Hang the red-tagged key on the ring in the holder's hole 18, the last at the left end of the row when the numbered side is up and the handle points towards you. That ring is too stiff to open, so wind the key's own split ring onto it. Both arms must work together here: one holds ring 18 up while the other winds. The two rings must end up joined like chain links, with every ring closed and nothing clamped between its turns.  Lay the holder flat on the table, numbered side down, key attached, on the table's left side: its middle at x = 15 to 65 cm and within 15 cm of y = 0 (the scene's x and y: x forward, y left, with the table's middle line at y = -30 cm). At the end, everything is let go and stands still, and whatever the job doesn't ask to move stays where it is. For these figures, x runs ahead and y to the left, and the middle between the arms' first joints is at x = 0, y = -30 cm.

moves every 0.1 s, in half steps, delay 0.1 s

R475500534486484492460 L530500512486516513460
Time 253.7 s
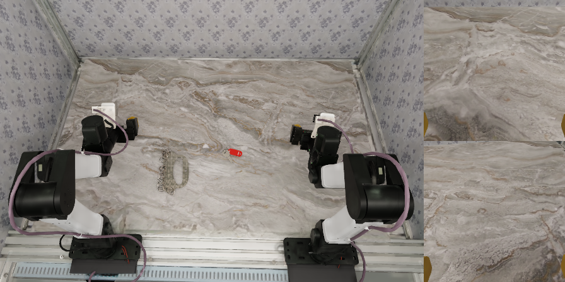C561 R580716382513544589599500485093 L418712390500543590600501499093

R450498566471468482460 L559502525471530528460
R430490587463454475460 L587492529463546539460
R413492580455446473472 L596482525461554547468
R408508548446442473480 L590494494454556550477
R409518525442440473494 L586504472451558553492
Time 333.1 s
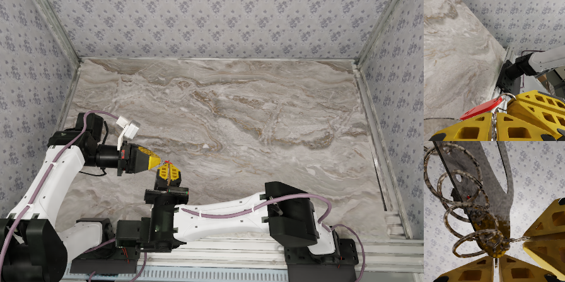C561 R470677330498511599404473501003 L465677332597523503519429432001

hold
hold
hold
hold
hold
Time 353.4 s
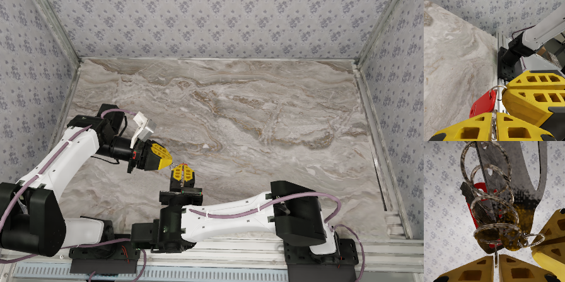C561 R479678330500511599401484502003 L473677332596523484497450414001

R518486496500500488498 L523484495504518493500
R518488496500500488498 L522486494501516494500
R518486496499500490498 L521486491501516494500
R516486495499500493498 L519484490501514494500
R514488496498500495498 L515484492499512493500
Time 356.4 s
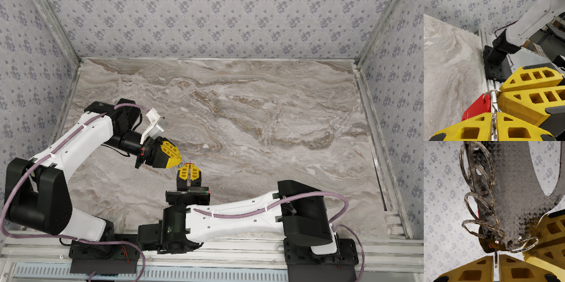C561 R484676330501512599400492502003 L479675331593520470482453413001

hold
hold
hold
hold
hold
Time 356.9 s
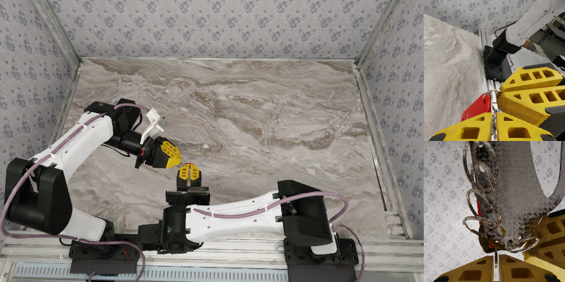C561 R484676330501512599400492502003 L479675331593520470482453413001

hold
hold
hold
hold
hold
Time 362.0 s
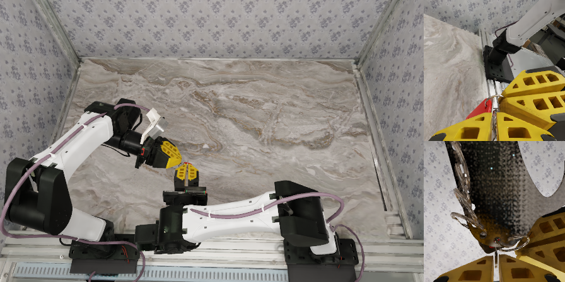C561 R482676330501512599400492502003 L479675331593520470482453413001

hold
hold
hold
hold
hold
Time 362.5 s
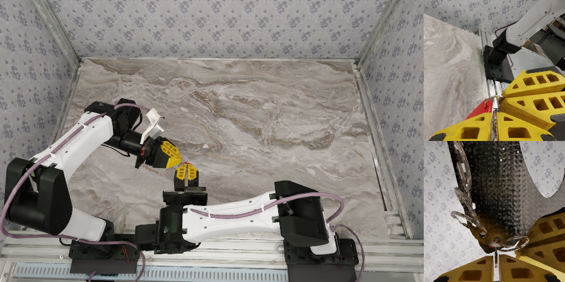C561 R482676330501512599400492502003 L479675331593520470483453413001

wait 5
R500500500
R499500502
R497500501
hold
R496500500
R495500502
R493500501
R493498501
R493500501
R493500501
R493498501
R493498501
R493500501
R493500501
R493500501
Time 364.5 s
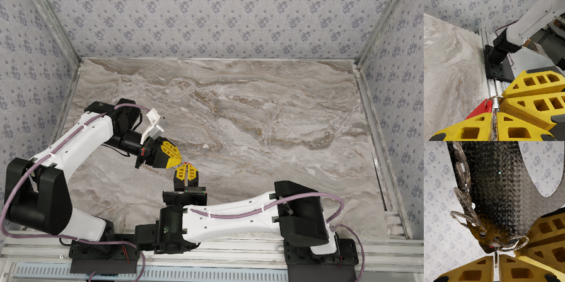C561 R482676330501512599400493502003 L479675331593520470483453413001

R493500501
R494500499
R494500499
R494502499
R496502500
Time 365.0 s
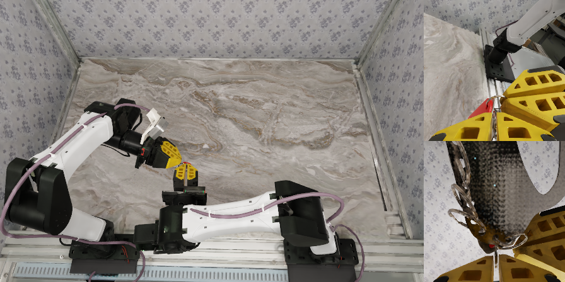C561 R482676330501512599400493502003 L479675331593520470483453413001

R496502500
R496504500
R496504500
R496504500
R496504500
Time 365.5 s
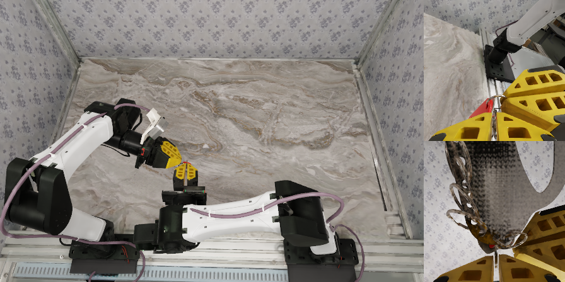C561 R482676330501512599400493502003 L479675331593520470483453413001

R497504501
R497506501
R497506501
R497506501
R499508502
R499508502
R499508502
R497508501
R497508501
R500508500
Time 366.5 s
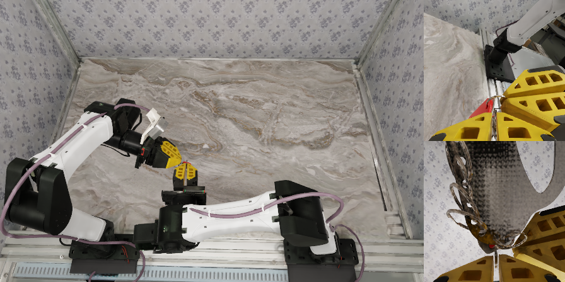C561 R481676330501512599400493502003 L479675331593520471483453413001

R500508500
R500508500
R500508500
R499508502
R500508500
R502508501
R504508500
R504508502
R504508500
R504508500
R504506500 L501496498
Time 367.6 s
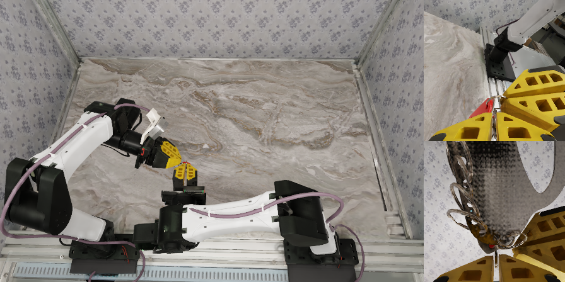C561 R481676330501512599400493502003 L478675331593521471483453413001

R506506501 L501496498
R506506501 L501496498
R504506500 L503496499
R504504500 L501496498
R504504500 L501494498
R506504501 L503494499
R509504500500502500498 L503494499
R509504500 L503494499
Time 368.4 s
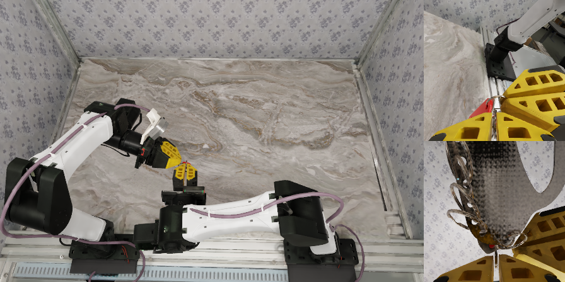C561 R481676330501511599400493502003 L478676331593521471483454413001

R509504500 L501494498
R511504501 L503494499
R512504500 L503494499
R510504499499500493498 L501494498
R510504499499500493498 L501494498
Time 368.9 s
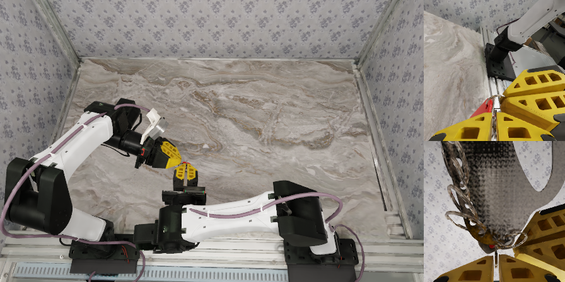C561 R481676330501511599401490502003 L478676331593521471483454413001

R511504501499500493498 L501496498
R511504501499500493498 L501496498
R511506501499500493498 L501496498
R509506500499500493498 L501496498
R509504500498500495498 L501496498
R507502499
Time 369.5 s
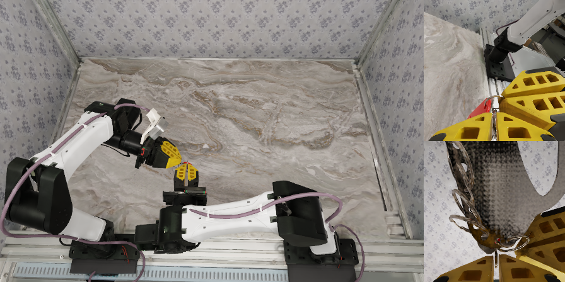C561 R482676330501510600400491502003 L479675331593521471483454413001

R507502499
R505502498
R504502500
R504502500
R504502500
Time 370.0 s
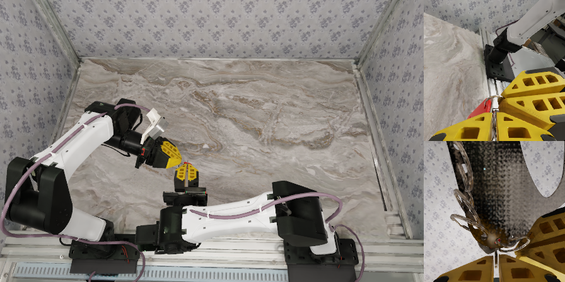C561 R482676330501509600400492501003 L479675331593520470483453413001

R503502499
R503504499
R503504499
R503504499
hold
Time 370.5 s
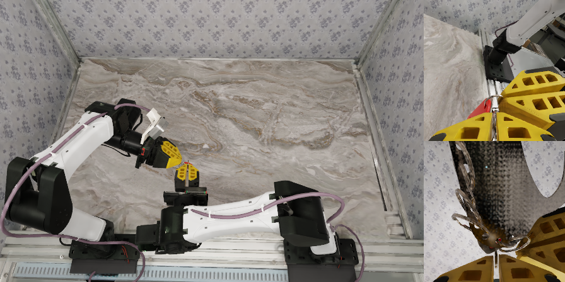C561 R482676330501510599400492501003 L479675331593520470482453413001

hold
hold
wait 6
L500500500496498500500
R500500500 L500500500488498500500
L499502502479498500500
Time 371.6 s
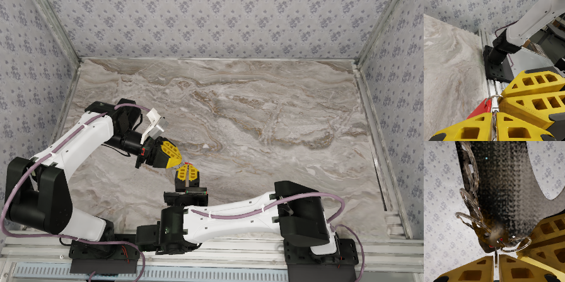C561 R482677330501511599400493501003 L479675331593520470482453413001

L499502502473498499500
R499498502 L499502502470496500500
R498494504 L500498504473496499500
R498494504 L500496504482498499500
R498494504 L501496503482498499500
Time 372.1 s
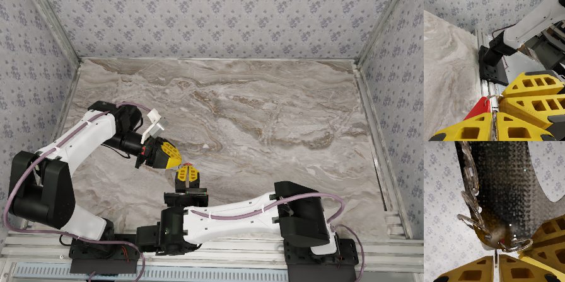C561 R483677329501512599400493501003 L479676331594516469483443419001

R498494504 L501496503488498500500
R498494504 L501496503493498501500
R496494503 L501496503493498501500
R496494503 L501496503494498499500
R496494503 L501496503
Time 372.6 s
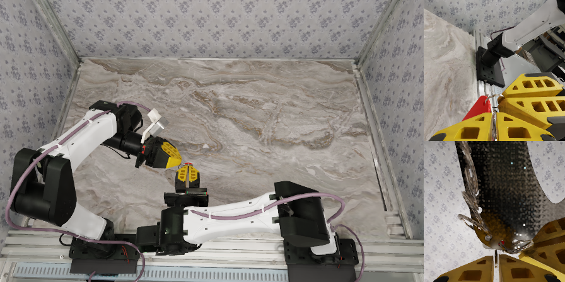C561 R483677329501512599400493501003 L479676331594515469484441421001

R496496503
R497496501
R497498501
hold
hold
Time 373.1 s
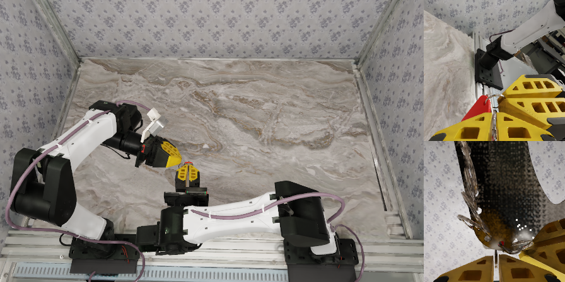C561 R483676329501511599400493501003 L479675331594514470484439422001

hold
hold
hold
L500504500
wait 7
R498500499
R496498498
R496498498
R495498497499498502498
R497498496
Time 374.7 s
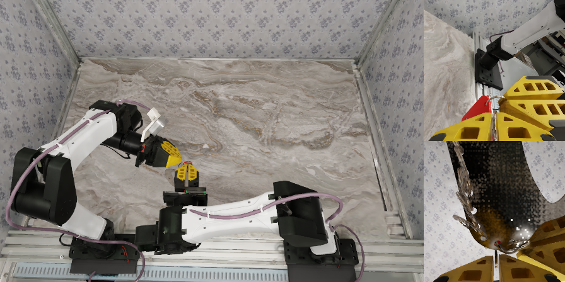C561 R482676330501511599400493502003 L479675331594514470484439422001

R497498496
R497498496
R497498496499498506498
R497498496499498506498
R499498497499500506498
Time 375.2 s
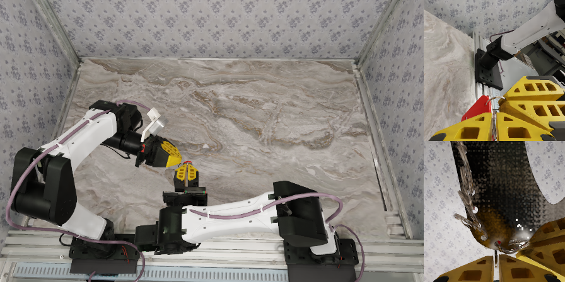C561 R482676330501511599400496501003 L479675331594514470484439422001

R499498497500500509498
R499498497500500509498
R497498496500500509498
R497498496499500506498
R497496496
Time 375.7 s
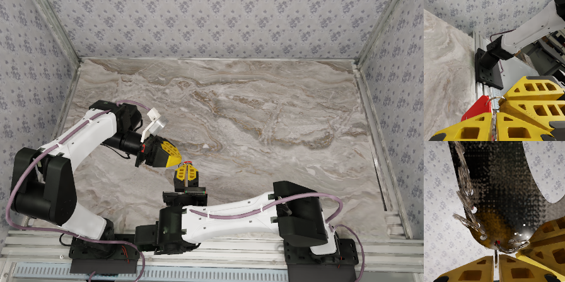C561 R482676330501511599400493502003 L479675331594514470484439422001

R498496495
R498496495500498504498
R498496495
R498496492
R498496492
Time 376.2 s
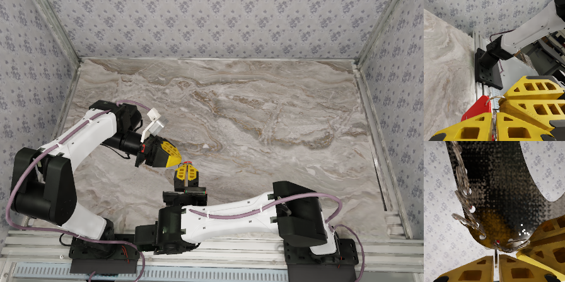C561 R482676330501511599400492502003 L479675331594514470484439423001

R499496493
R500496496
R500496496
R500496496
R500496496
R500496496
R499496497
R499496497
R499496497
R499496497
R501496498
R501496498
R499496497
R501496498
R501496498
R501496498
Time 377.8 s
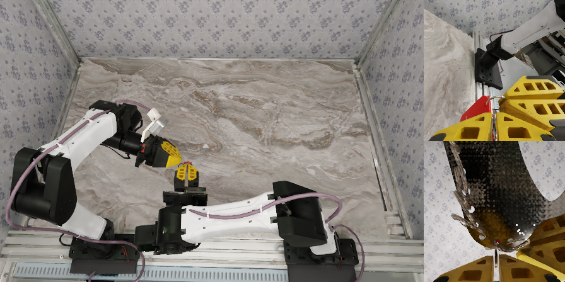C561 R482676330501511599400491502003 L479675331594514469484439423001

R501496498
hold
hold
hold
hold
hold
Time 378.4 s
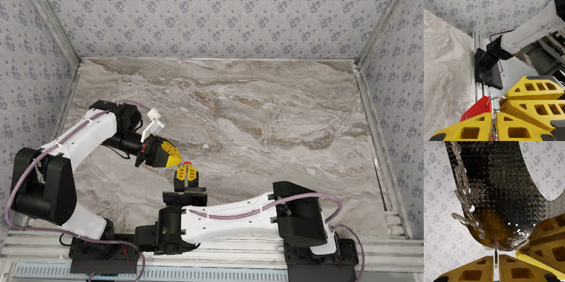C561 R482676329501511599400492502003 L479675331594514469484439423001

hold
hold
hold
hold
hold
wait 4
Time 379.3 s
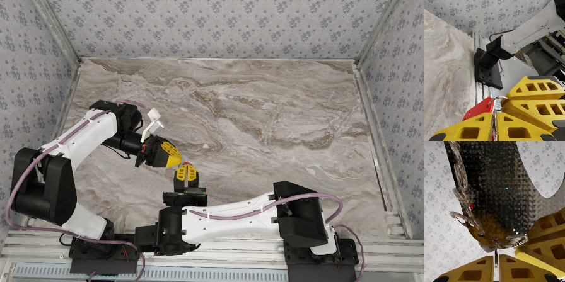C561 R482676329500511599400491501003 L479675331594514469484439423001

hold
hold
hold
hold
hold
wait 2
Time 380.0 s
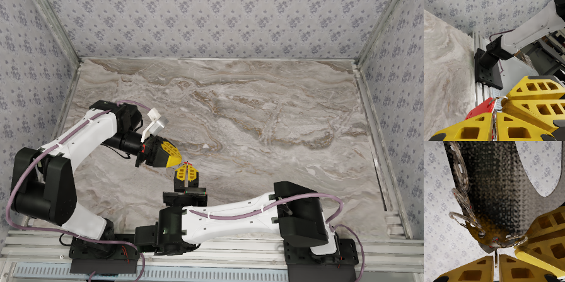C561 R482676329500511599400491501003 L479675331594514469484439422001

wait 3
R500500500
R501500498501498498498
R500500496
R500500496
R497500494
R497500494
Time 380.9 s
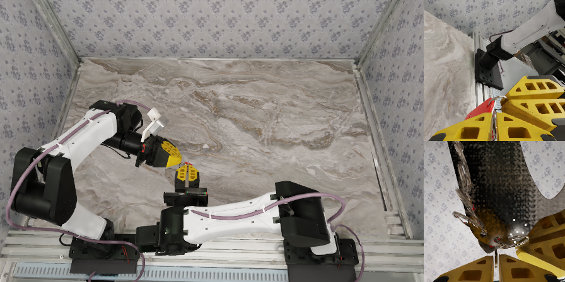C561 R482676329500511599400490501003 L479675331594514469484439422001

R498500492499496497498
R498500492
R498500492
R495500493
R495500493
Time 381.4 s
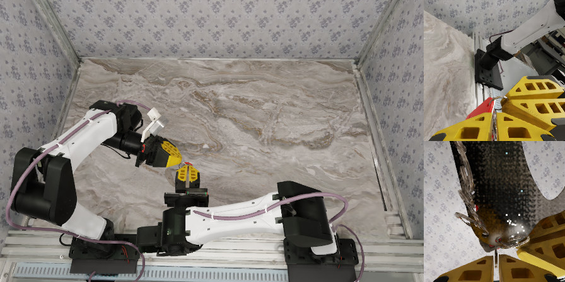C561 R482676329499511599400491501003 L479675331594514469484439422001

R495500493
R497498494
R497500494
R496500495
R496500495
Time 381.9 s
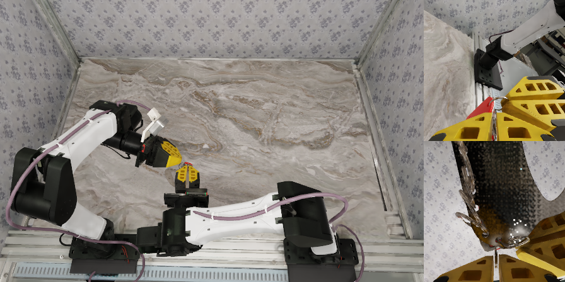C561 R482676328499511599400492500003 L479675331594514469484439423001

R497500496
hold
hold
hold
hold
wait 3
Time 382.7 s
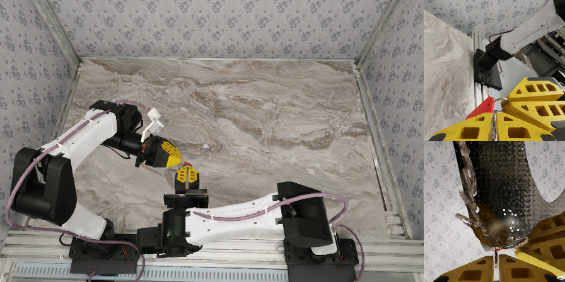C561 R482676328499512599400493500003 L479675331594514469484438423001

hold
hold
hold
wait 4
R498496504496500500498
R499496506491500500498
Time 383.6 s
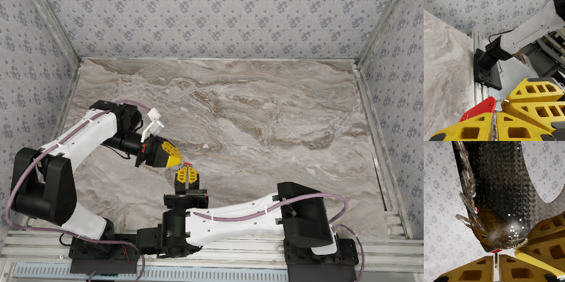C561 R482676328499512599400492500003 L479675331594514469484438423001

R498496508487500500498
R501494510484500500498
R500494512484498500498
R501492514484498500498
R501492514484500500498
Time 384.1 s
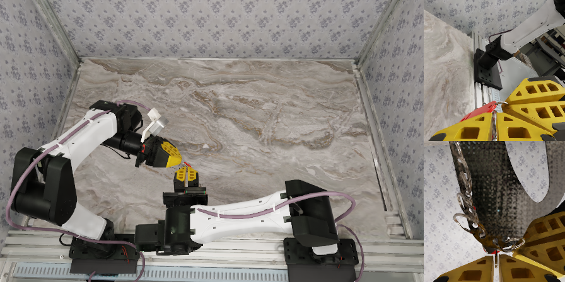C561 R482677328498521598400493499003 L479675331594514469484439423001

R501492514486500501498
R501492514490500501498
R500492513492502502498
R501492514494502503498
R501492514495502504498
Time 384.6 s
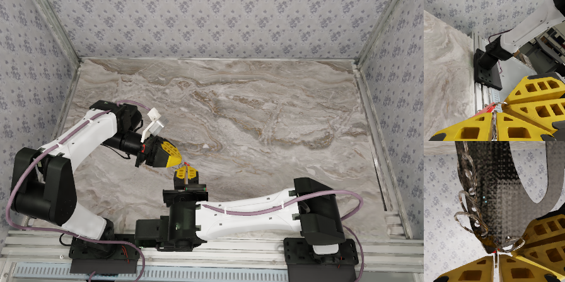C561 R482677328497527596400494498003 L479675331594514469484439423001

R500492512495502504498
R500492512
R500492509
R500492509
R499492506
